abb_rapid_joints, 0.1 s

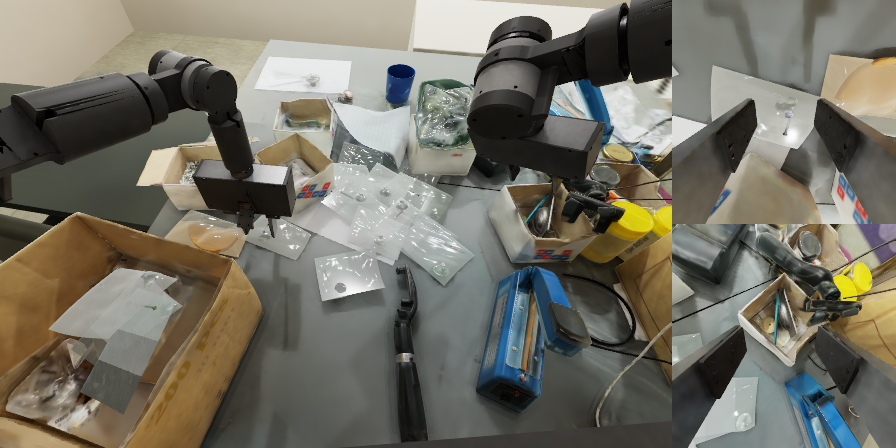R joints 24 86 128 78 103 -75 -75, 523 -380 181, 15 -55 -82, -72 -63 29, 61. L joints -12 99 43 -35 45 -77 -23, 541 122 51, -1 0 -100, 19 98 0, 48. Torso joints 501. Base. Head -3 54. Camera 153 -8 585, 59 -4 -81, -7 -100 0
T_ROB_R: MoveAbsJ [23.5,86.2,128.2,77.7,102.7,-75.4,-75.1], vmax, fine, tool0;
T_ROB_R: g_MoveTo 60.6;
T_ROB_L: MoveAbsJ [-12.0,99.3,43.0,-35.4,45.3,-77.0,-23.5], vmax, fine, tool0;
T_ROB_L: g_MoveTo 48.2;
Set_torso [501.5];
Set_base [0.0,0.0,0.0];
Set_head [-3.4,54.4];

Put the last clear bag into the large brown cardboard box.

T_ROB_R: g_MoveTo 60.5;
T_ROB_L: MoveAbsJ [-10.4,99.8,44.0,-33.3,44.9,-76.6,-23.4], vmax, fine, tool0;
T_ROB_L: g_MoveTo 47.7;
Set_head [-3.3,54.3];
